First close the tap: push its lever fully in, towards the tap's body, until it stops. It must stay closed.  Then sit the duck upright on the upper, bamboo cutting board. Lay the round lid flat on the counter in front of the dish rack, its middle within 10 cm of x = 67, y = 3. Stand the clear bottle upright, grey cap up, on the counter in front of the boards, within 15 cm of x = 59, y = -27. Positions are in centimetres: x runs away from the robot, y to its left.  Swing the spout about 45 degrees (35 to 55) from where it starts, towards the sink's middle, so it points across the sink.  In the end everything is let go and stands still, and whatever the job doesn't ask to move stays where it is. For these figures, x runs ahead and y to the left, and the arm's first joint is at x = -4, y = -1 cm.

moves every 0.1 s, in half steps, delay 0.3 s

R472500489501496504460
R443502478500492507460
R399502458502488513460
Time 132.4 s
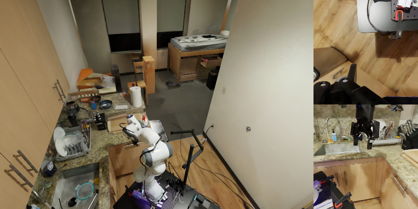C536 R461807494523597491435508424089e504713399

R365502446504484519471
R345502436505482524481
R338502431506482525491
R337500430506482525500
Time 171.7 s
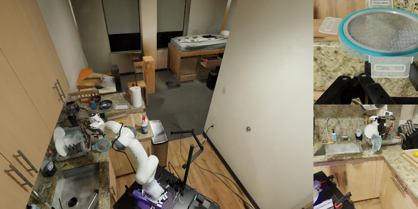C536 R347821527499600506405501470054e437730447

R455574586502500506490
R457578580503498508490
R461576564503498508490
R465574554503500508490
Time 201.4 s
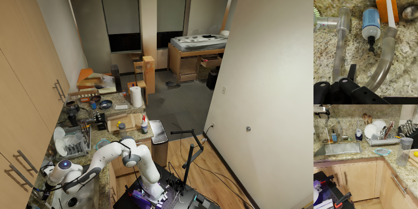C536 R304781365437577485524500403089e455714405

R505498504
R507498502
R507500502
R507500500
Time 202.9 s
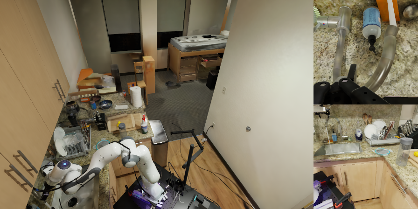C536 R303781365437576485523500403089e455714404

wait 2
R480520497
R462542493
R443566490
R424582485
R412580496
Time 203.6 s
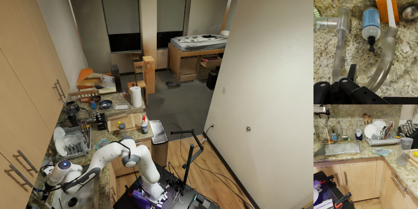C536 R304782365438577485524500403089e454715404

R409574508
R429548536500502507500
R449522558499502506500
R474502572499502506500
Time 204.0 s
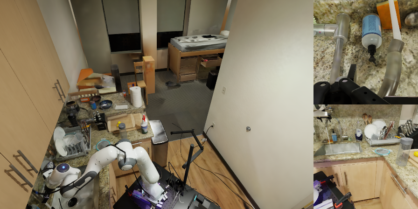C536 R299793365440578484524499403089e448718401

R488492581499502506500
R495492606499504506500
R495492624499506506500
R488492637500508507500
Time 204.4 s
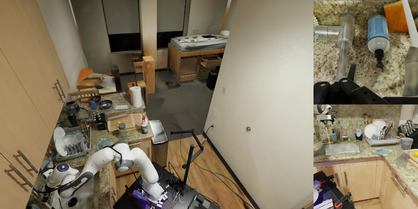C536 R295799369440578483526499403089e444720401

R480492643500510507500
R468492644502512509500
R457492642502512509500
R447492632500512510500
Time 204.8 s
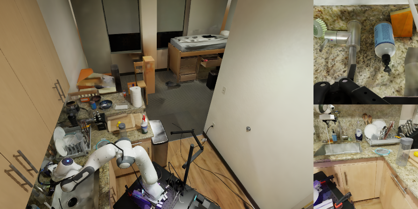C536 R299799379441579481528498404089e447718406

R440494620500514510500
R438494587501514512500
R438494557501514512500
R440496530500512513500
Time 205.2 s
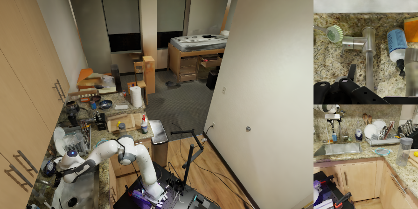C536 R301798394443580481529498404089e449716410

R441496514498510511500
R441496512498510511500
R441496512498510511500
R441496512498510511500
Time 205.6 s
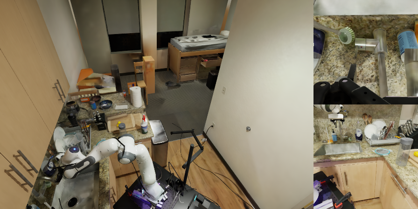C536 R300798402442580483527499404089e450716412

R441496512498510511500
R460478497498510511500
R477462482498510511500
R504432485498510511500
R531406492500510510500
R547410502499508506500
R554426512498506504500
R544458515
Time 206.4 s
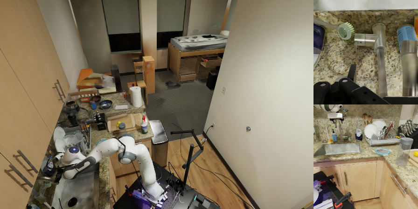C536 R300793400440578484526500403089e451715412

R528486511
R513502508499506496500
R505510504500506497500
R500508503500506497500
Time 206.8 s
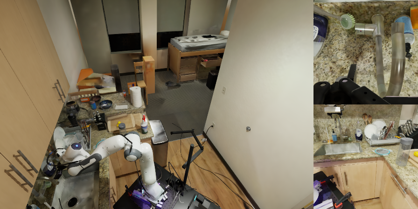C536 R306781400437576484525500403089e460712414

R498506504
R497504502
R497502502
R496502501
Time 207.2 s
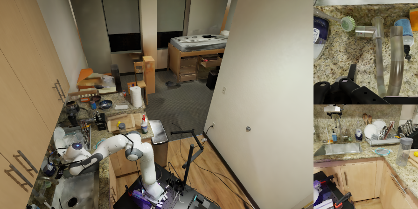C536 R307782400437576484525500403089e462711415

R496502501
R496500501
R496500501
R496500501
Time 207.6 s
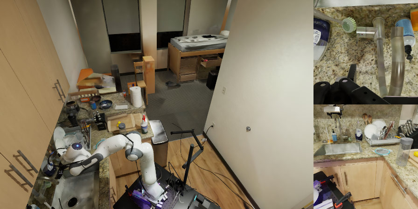C536 R307782401438577485523500403089e462711415

R496500501
R496500501
R496500501
R496500501
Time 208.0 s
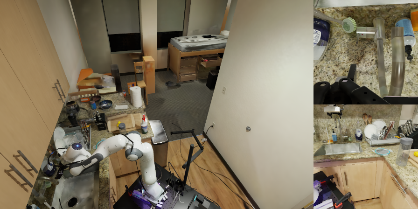C536 R307782401438577485523500403089e462711415

R496498501
R496498501
R496498501
R496498501
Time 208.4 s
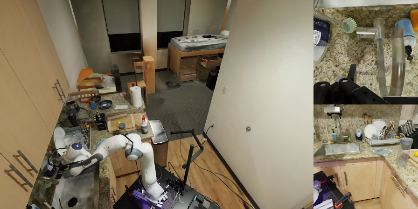C536 R307783401438577485523500403089e462711414

R497498500
hold
hold
hold
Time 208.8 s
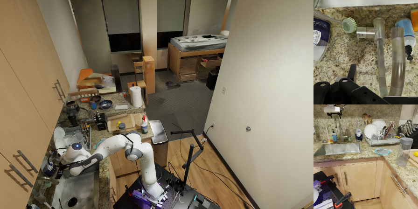C536 R307782401438577485523500403089e461711414

done
